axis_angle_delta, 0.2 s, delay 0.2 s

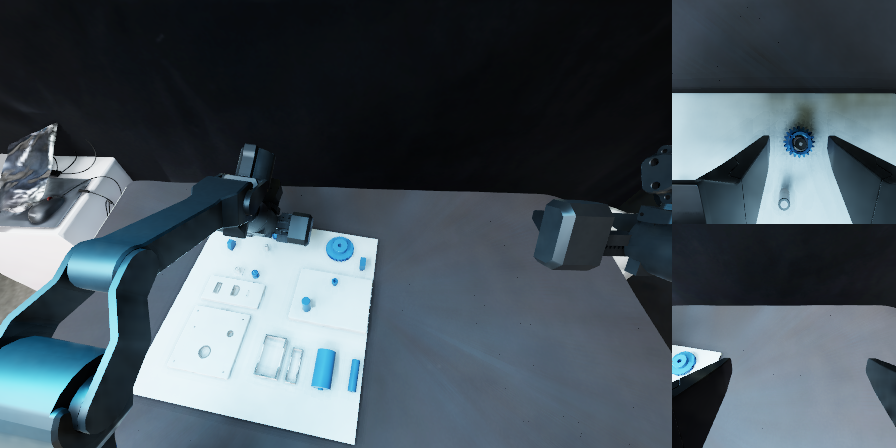R 347 -247 302, 79 2 -62, 0 -100 -3, 86. L 505 168 39, 42 -7 -90, -17 -99 0, 37. Camera 147 39 557, 59 -1 -81, 1 -100 2

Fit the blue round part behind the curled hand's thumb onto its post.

right position: 0.0 0.0 0.0
left position: 0.2 -0.1 1.3; rotation: -0.02 -1.00 -0.05 0.6; gripper: 4.9
